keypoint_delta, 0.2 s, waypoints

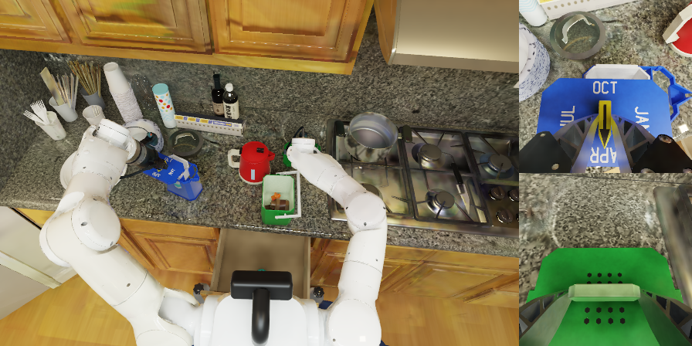R 196 1076 821, 14 78 61, 99 -8 -12, 64. L -338 928 647, 19 91 38, 89 1 -45, 12. Camera 1113, 1 83 55, 100 -1 0

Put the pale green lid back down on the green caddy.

R500500500541497495459503506 L519501506490500504511500494
